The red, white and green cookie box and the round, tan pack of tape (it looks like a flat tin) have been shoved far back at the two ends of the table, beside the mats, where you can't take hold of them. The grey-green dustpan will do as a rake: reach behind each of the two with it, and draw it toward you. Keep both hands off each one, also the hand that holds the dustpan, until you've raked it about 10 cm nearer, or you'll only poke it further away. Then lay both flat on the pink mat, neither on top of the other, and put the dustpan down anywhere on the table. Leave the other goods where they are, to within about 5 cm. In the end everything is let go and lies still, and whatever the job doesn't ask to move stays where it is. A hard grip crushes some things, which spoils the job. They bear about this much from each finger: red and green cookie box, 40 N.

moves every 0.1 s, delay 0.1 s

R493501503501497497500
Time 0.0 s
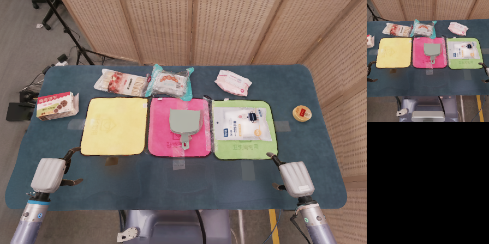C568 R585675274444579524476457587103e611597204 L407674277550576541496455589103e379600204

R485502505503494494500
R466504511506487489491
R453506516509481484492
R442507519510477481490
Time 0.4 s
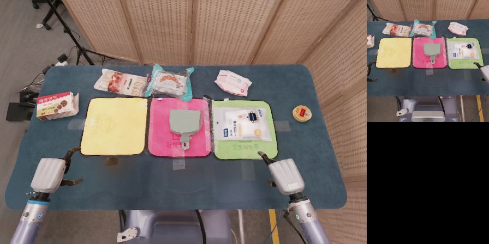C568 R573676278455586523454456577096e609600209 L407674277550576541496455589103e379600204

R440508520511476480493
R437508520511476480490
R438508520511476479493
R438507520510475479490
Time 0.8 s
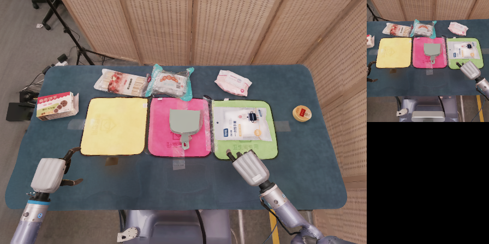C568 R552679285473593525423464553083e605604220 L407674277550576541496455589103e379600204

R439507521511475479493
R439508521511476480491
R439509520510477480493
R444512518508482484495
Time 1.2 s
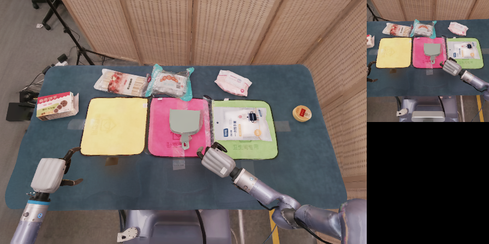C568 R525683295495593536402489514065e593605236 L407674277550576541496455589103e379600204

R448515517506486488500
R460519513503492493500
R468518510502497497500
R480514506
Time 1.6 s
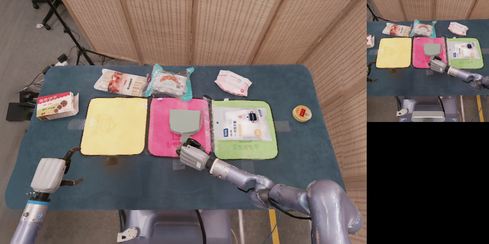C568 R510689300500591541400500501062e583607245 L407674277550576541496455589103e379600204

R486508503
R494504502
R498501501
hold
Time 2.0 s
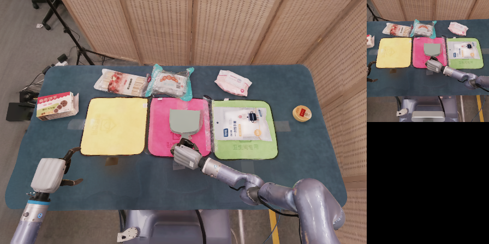C568 R505693301500591541400500501062e578611245 L407674277550576541496455589103e379600204

hold
R500505501
R499510501
R498517498
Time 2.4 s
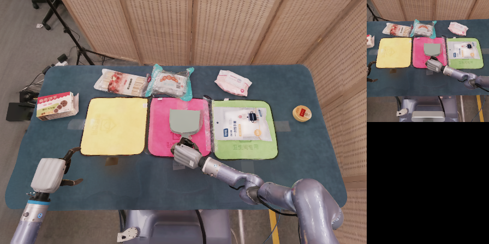C568 R505694302501591541400500501062e578613245 L407674277550576541496455589103e379600204

R498522498500501500500
R499519498
R498512498
R499505499500500500460
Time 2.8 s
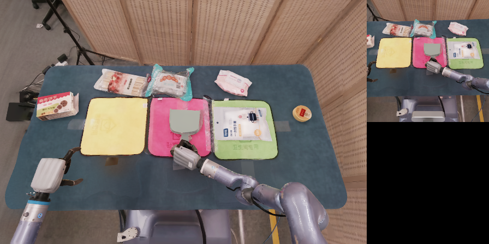C568 R504701301501591541400500502062e574618244 L407674277550576541496455589103e379600204

R500502499500500500460
R500501499500500500472
R500501499500500500477
R500501499500500500477
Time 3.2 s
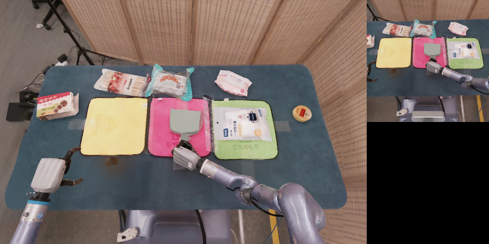C568 R504701301501591541400500502030e574619243 L407674277550576541496455589103e379600204

R500501499500500500477
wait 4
R500493500
R500486500
R504469505498503503490
R508455510496506505490
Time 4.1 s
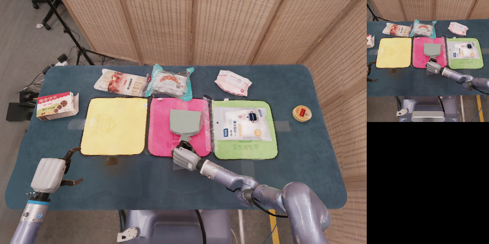C568 R504698300501592540400500502030e576616244 L407674277550576541496455589103e379600204

R519447521492514509490
R528445527487521513490
R535445532485524516490
R537446533485525517490
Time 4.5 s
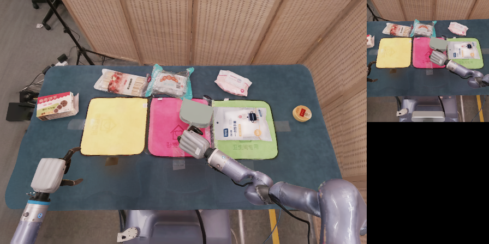C568 R513678308494596526404488526030e586601244 L407674277550576541496455589103e379600204

R541449534487527518490
R541452533488528519490
R545458532489529520490
R547460532491529521490
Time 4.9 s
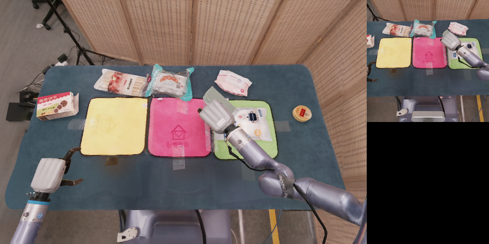C568 R532658323473596511432473568030e594586240 L407674277550576541496455589103e379600204

R553465531494530522490
R556467531496531522490
R560473528498531522490
R560473526500531521490
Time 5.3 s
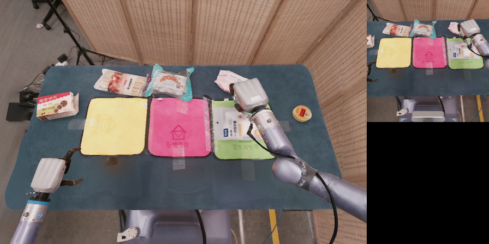C568 R552647334452586518473466590030e596580238 L407674277550576541496455589103e379600204

R563478521501532521490
R564480518503532521490
R565485513506532521490
R566487509507532521490
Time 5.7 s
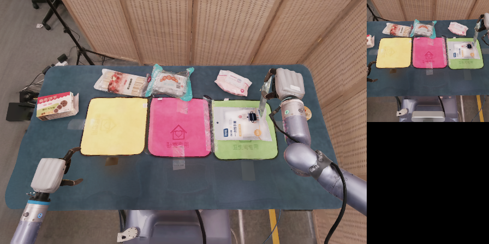C568 R578640342442568544527464590030e597579237 L407674277550576541496455589103e379600204

R564495503508531521490
R563498499510531521490
R561507493512531520490
R559512490513531520490
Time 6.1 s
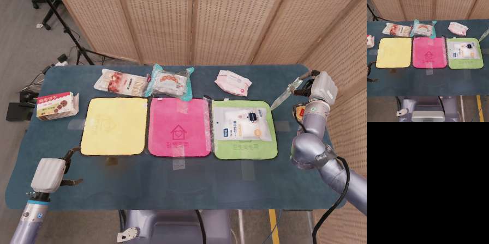C568 R605638343452543577573470562030e597585237 L407674277550576541496455589103e379600204

R556521486514530519490
R556524485516530518490
R547527484515526516490
R540525485514523514490
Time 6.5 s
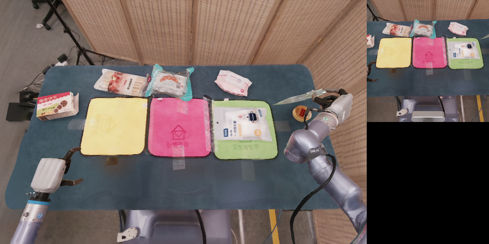C568 R631648337487511599598488514030e594599238 L407674277550576541496455589103e379600204

R526518490509515509490
R514511495505509506490
R504503500503504503490
hold
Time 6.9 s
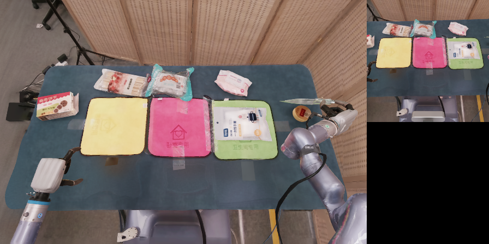C568 R639653333502502600600496498030e590606239 L407674277550576541496455589103e379600204

R499498502
R500498501
R500498501
R499498501
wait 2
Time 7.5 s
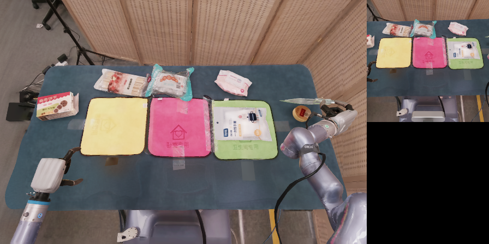C568 R638654333502501600600497498030e590606240 L407674277550576541496455589103e379600204

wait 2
R500497506495497500490
R500495512490493500490
R501504513494495500490
R501518509498498500490
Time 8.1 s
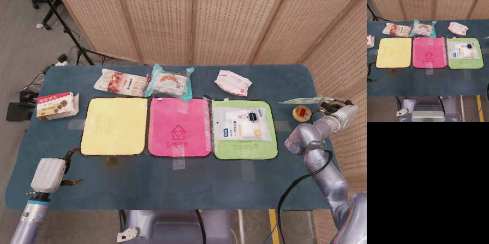C568 R639652337497509600600496504030e589604241 L407674277550576541496455589103e379600204

R497525505
R497520503
R499508500496501500490
R499501497493501500490
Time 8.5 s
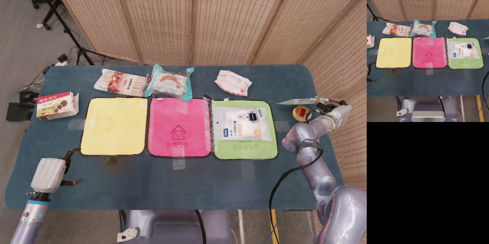C568 R638660338496512599600496505030e585607243 L407674277550576541496455589103e379600204

R499494497493502500490
R500494495492503500490
R499495493493503500490
R500495489494504500490
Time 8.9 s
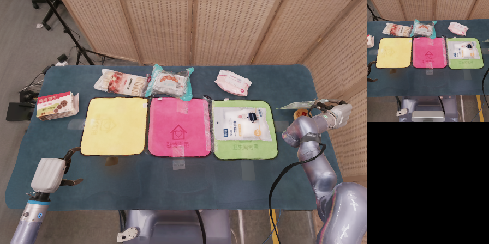C568 R638658336499524597600496502030e584604245 L407674277550576541496455589103e379600204

R500498483495504500490
R498499481497504501490
R500501476498504501490
R501500475499504500490
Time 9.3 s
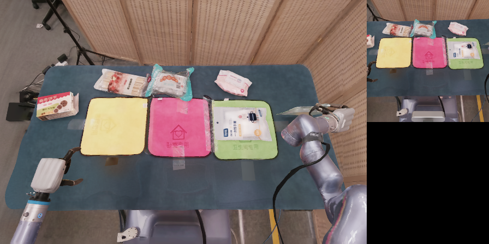C568 R637657330503529596600497498030e587602244 L407674277550576541496455589103e379600204

R501501475499503500490
R500501475499503500490
R499501475499504499490
R499501475499504499490
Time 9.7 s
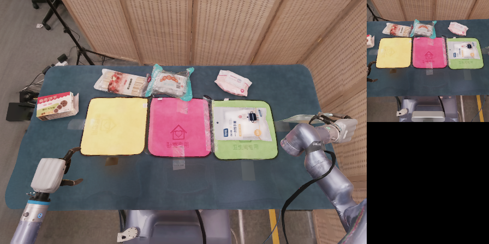C568 R636657321508529595600497493030e593601239 L407674277550576541496455589103e379600204

R498501476499503500490
R499500475499504500490
R498500475499504500490
R497501475499503500490
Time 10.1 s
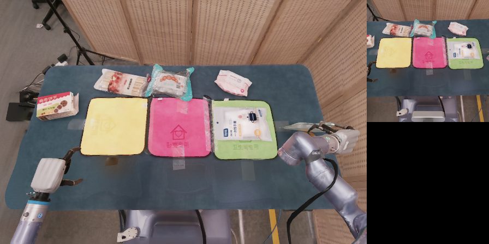C568 R635657311513530595599496488030e596600235 L407674277550576541496455589103e379600204

R497501476499503500490
R497500477499504500490
R496485490498501500490
R496471502496497499490
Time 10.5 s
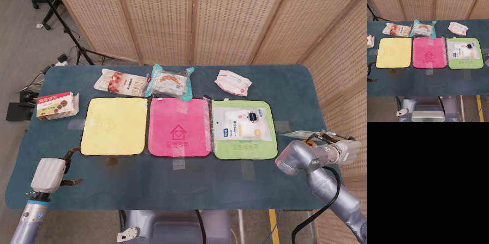C568 R633656302516532593599496484030e599598232 L407674277550576541496455589103e379600204

R487467516491486494490
R476474523485476491490
R466481527483471489490
R463483527483469488490
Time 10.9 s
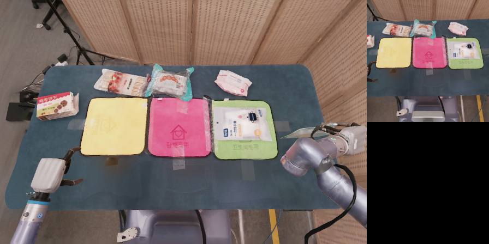C568 R626645309498546589599486510030e600590233 L407674277550576541496455589103e379600204

R457488529485468487490
R454491531488467486490
R447497532491466485490
R444499532495465485490
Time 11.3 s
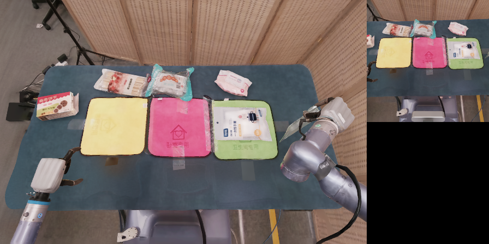C568 R605640323469568567574473562030e599581235 L407674277550576541496455589103e379600204

R439504526496465486490
R437506520497465487490
R434507512498466489490
R434507505498467489490
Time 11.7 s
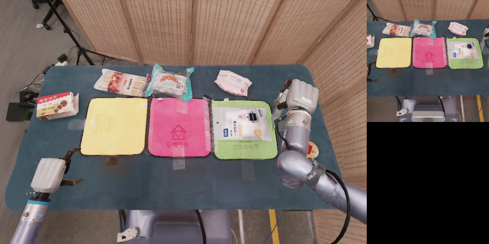C568 R582641332456576548535466587030e597580236 L407674277550576541496455589103e379600204

R433508497498469490490
R432508492498469492490
R433511486498469491490
R436512482498469490490
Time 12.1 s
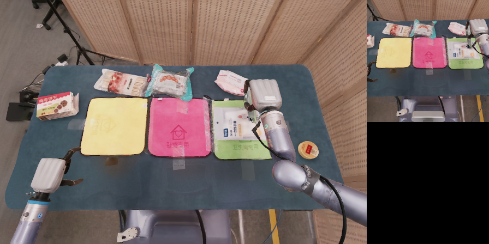C568 R554643330450583524488466593030e597579237 L407674277550576541496455589103e379600204

R438516476500468488490
R441519472501468486490
R447526467504468483490
R450529465507467481490
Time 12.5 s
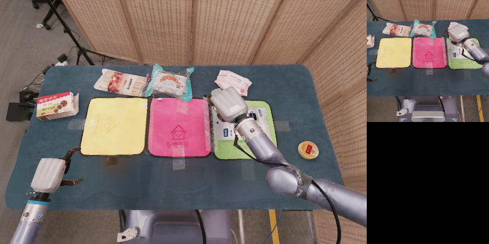C568 R526650319463593504436472572030e595582239 L407674277550576541496455589103e379600204

R455537464510469481490
R459541466513470482490
R462549468516471483490
R466553471519472483490
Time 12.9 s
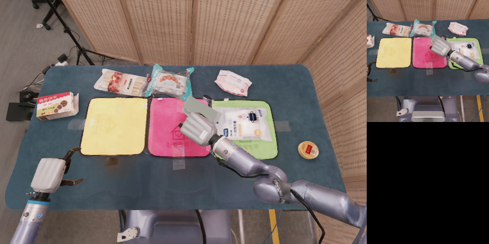C568 R510663307484598509409481536030e592591241 L407674277550576541496455589103e379600204

R470558473520474485490
R471558477521475487490
R481556484515483491490
R487551489508490495490
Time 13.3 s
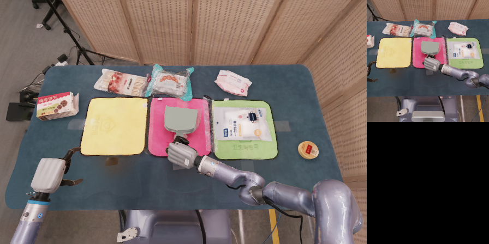C568 R498686298496594534400496499030e583608244 L407674277550576541496455589103e379600204

R495539495504496497490
R497528496
R499516499
R500509499
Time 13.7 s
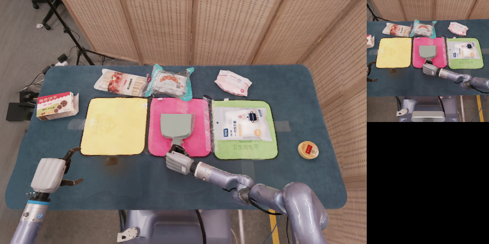C568 R496700296497592539400500493030e574619243 L407674277550576541496455589103e379600204

R500505499
R500504498
R501503498
R501503498
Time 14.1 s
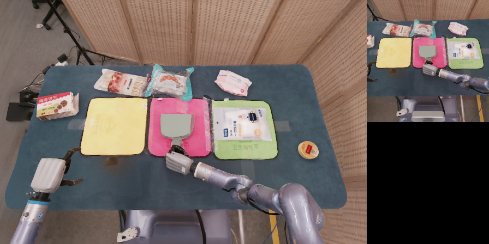C568 R496701296497592539400500493030e573620243 L407674277550576541496455589103e379600204

R501503498
R501503498
R501502499
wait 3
R500501500499500500534
R500501500499500500534
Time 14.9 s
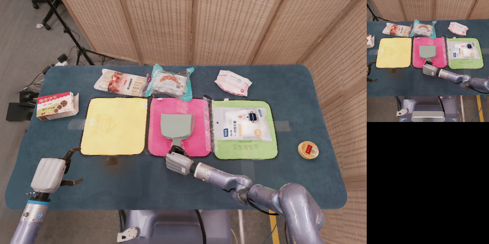C568 R496701295497592539400500492030e573620243 L407674277550576541496455589103e379600204

R500500501500500500522
R499498501501500501507
hold
hold
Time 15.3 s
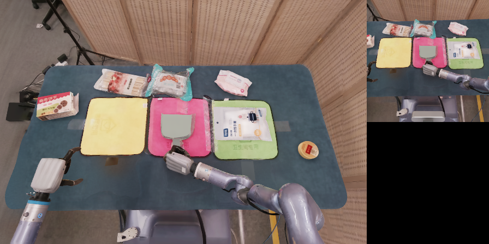C568 R496701296497592539400500493050e573620243 L407674277550576541496455589103e379600204

hold
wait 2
R500491497
R500481495
R511473495498504502505
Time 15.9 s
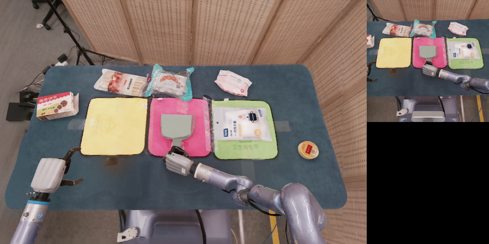C568 R496699294497592539400500492051e576619242 L407674277550576541496455589103e379600204

R522470496497509503505
R542480499494517506509 L507501501502503503500
R557489500492522509509 L514502503503506507500
R567496502491525509511 L532504506507512513493
